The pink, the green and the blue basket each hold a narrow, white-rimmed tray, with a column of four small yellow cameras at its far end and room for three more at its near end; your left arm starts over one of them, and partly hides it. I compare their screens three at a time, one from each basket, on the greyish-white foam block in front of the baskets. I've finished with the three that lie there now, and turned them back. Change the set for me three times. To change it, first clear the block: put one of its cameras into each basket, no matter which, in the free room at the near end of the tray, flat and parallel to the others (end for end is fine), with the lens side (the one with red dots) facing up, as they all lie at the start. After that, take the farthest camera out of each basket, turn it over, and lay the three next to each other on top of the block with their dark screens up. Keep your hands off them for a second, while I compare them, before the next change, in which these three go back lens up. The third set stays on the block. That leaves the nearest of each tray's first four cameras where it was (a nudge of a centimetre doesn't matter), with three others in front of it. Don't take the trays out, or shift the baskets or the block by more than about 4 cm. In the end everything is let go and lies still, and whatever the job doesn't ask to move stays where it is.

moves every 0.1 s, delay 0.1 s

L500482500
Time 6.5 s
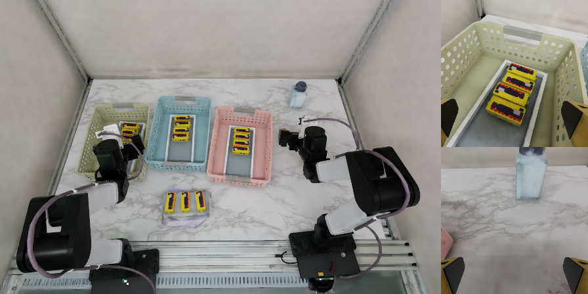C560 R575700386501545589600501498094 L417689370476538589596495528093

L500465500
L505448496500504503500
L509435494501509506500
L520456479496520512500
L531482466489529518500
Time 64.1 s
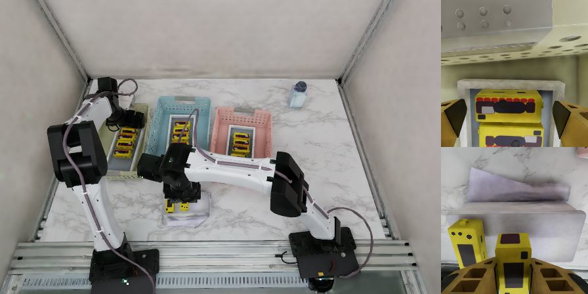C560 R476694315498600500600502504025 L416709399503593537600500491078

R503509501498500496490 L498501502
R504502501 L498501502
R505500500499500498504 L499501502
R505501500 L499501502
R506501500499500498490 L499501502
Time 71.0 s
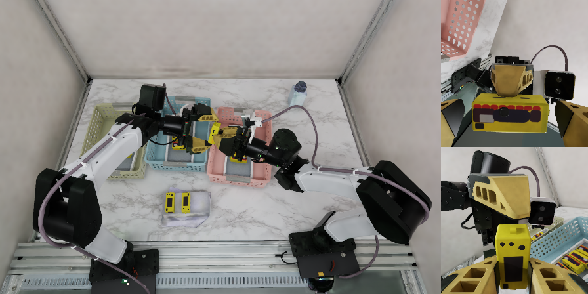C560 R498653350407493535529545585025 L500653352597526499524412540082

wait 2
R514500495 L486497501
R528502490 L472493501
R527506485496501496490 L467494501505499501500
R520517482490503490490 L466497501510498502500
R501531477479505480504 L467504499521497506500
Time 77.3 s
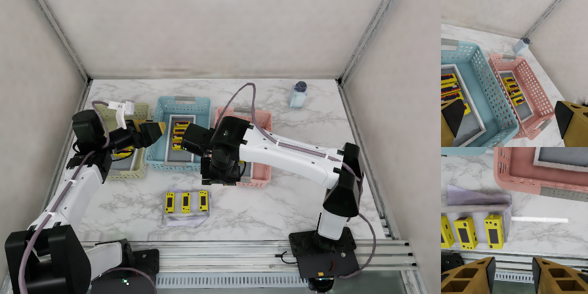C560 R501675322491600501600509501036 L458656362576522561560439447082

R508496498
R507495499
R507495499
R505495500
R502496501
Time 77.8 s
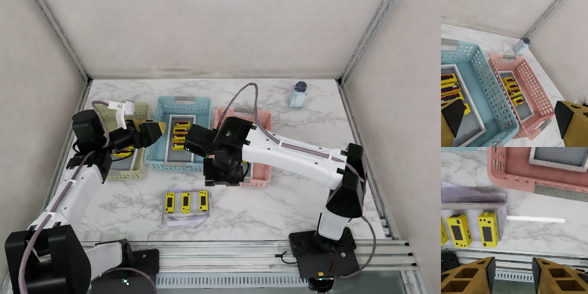C560 R503675321492600500600508504036 L458656362576522561560439447082

R500498501
hold
hold
R498501501
R498501501
R498500501
R498500501
R498500501
R498500501
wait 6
R494501498501500501509
R488503495501500502509
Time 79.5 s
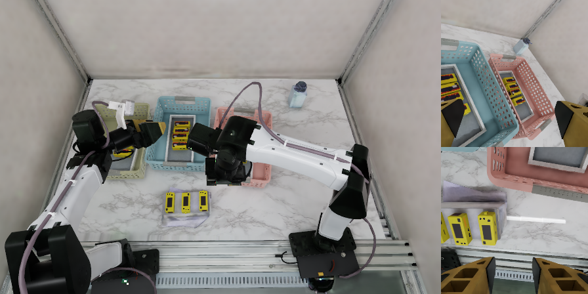C560 R504674321490600501599510504038 L458656362576522561560439447082

R473508488502499505505
R460513481503500506500
R459529480502500502500
R463545486500501496500
R476548496499502492500
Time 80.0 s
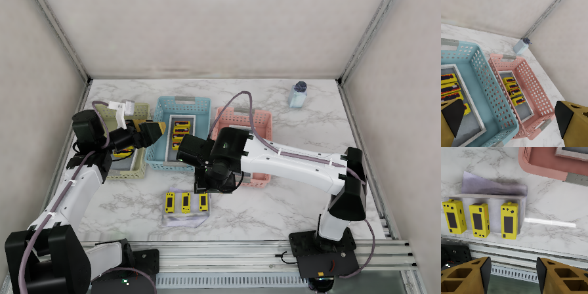C560 R494676315484599502598516507044 L458656362576522561560439447082

R486542500499503491500
R493525500500502494500
R496515500501501496500
R497511499501501496500
R497511499501501496500
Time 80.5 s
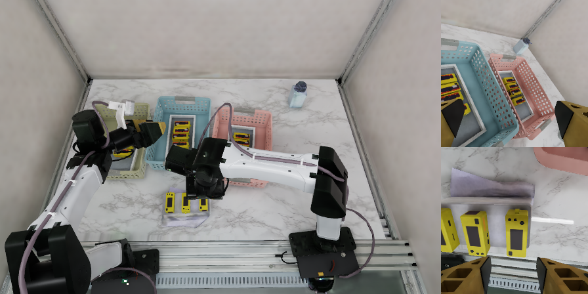C560 R490686315489599500599511505044 L458656362576522561560439447082

R498511499501501496500
R497511499501500496500
R497509500502500497500
R497503501
R497498502
R498496502
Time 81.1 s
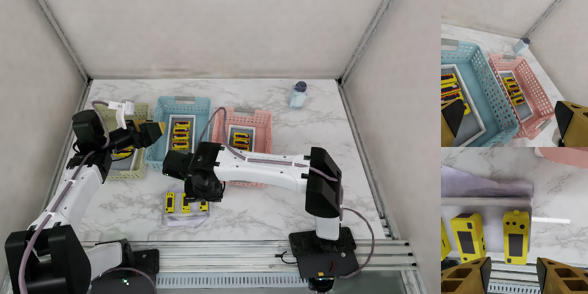C560 R490689315493600501600507505044 L458656362576522561560439447082

R498497502
R499497501
R499498500
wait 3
R500506500499500498500
R501512500498500497500
R502521499498500494500
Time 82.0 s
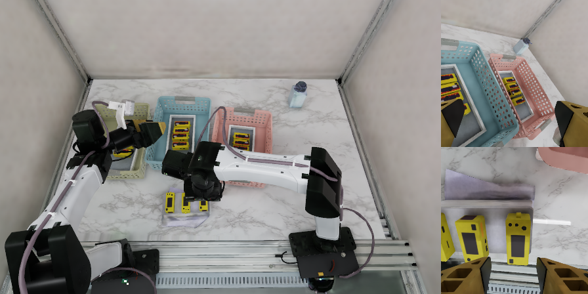C560 R489689315492600502600508505044 L458656362576522561560439447082

R504529499497500491500
R504527499497500492500
R504520499498500494500
R504510499499500497500
R504506499
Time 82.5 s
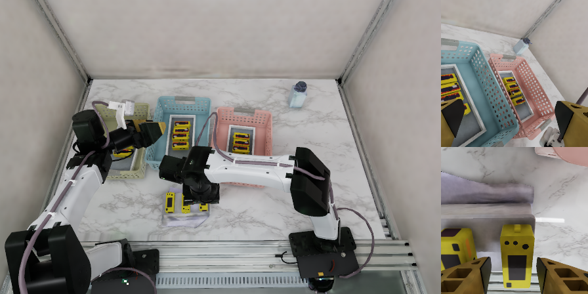C560 R489696315499600500600501504044 L458656362576522561560439447082

R504506499
R505506499499500497500
R505506499499500497500
R505506499499500497500
R505506499499500497500
R505506499499500497500
R505504499499500498474
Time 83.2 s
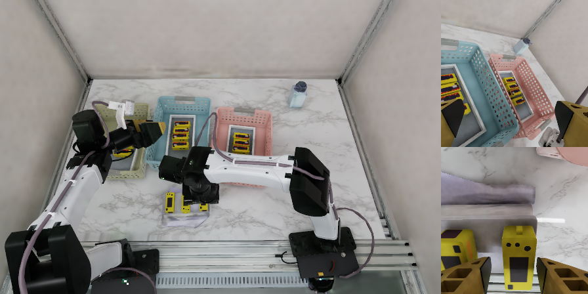C560 R489697315499600500600501504044 L458656362576522561560439447082

R505503499499500498474
R505502499499500498486
R505502499499500498493
R504502499499500498493
R504502499499500498494
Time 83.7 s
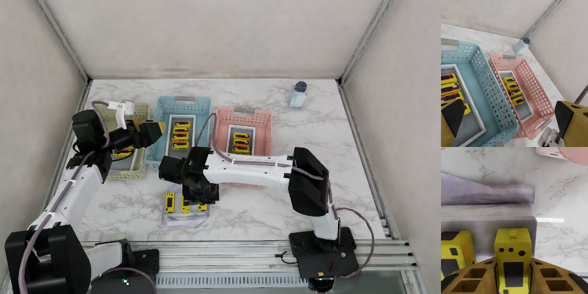C560 R489697315500600500600500504025 L458656362576522561560439447082

R503483499501500504504
R503464499502500510490
R503444503506498518490 L503500500498500499512
R502425506509497526504 L505499500496500498512
R501425516516492534500 L514499501486502493506
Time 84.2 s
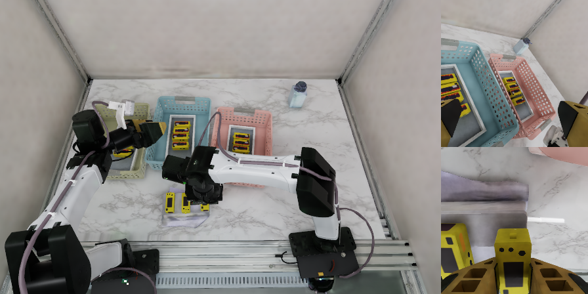C560 R491692315496600501600504505025 L458656362576522561560439447090

R500437526521488538500 L523498501477503488500
R501451538528483541500 L535495503465506482500
R496453548533480545500 L542496505456507478500
R490446552538477551500 L546499504449507475500
R485435553541475555500 L549501500444508473500
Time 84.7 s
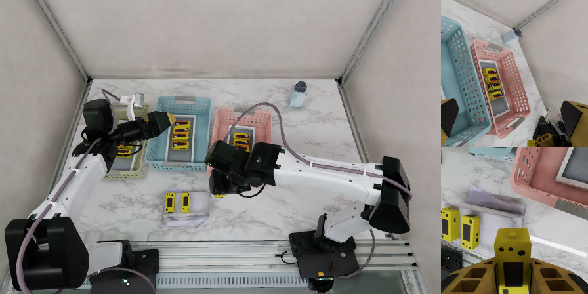C560 R503681323461590518591535523025 L468654363582527550547418467093

R481427549543472558500 L551499498443509472500
R480420546545470559500 L551496498443510471500
R483414542548468559500 L549493495449510474500
R487407537551467560500 L547490494456510477500
R489405528551468556500 L547486487469512483500
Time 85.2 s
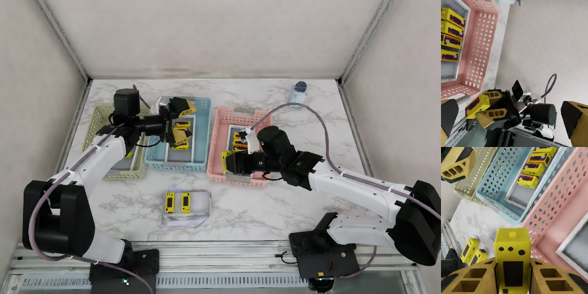C560 R507676343420551530559561552025 L485657363593525525518405526093

R494411523550470552500 L548484482480515487500
R498423511543475541500 L536485486490512491500
R501431501538480533500 L522488492495509494500
R502437492532484525500 L511491499498505496500
R501444486526488518500 L508493501499504497500
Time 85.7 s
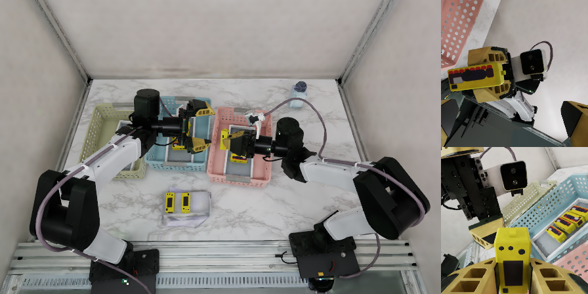C560 R505665354403510523525559577025 L498654357598518510512412545093

R500452485521491513500 L507494502500504498500
R501463489516494510500 L506495502500504498500
R502468491514495509500 L506495502500504498500
R502470492512496508500 L505498500500503498500
R502474494511497507500 L513499490500506499500
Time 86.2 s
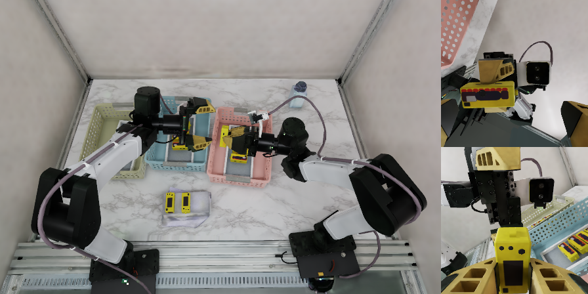C560 R505658352401499517514552584025 L499653358598517509511412545093

R502479496509498505500 L521498481500508499500
R502482498507499504500 L523498478500509500500
R501486499505500503500 L519499481500507500500
R501489499504501502500 L509499490500504500500
R500492500503501502500 L504499496
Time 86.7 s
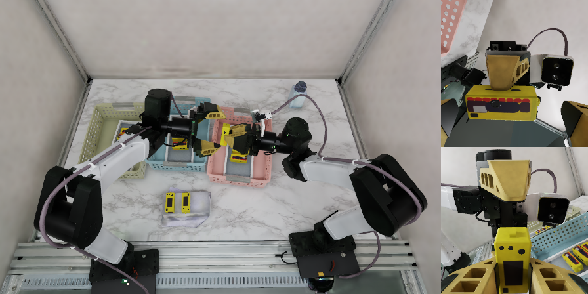C560 R505654350401494514509546588025 L506653352599516499515412545093

R500495501 L501499498
R499499502
R499501502
R499501501
R499501501
R499501501
R499501502
R499501502
R500501502
R500501502
hold
L500500500500500500460
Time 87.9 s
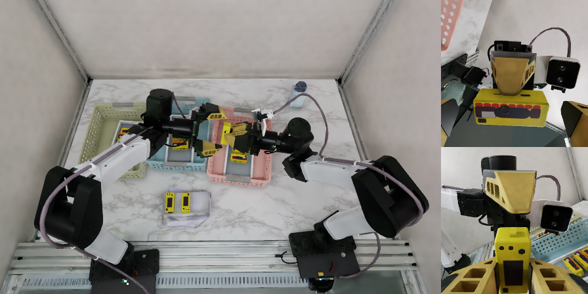C560 R505652350401492514509544589025 L507653351599516498515412545093

L500500500501500500460
L500499500501500500479
L500500500501500500492
R499500502500500500490 L500500500501500500492
L500500500501500500492
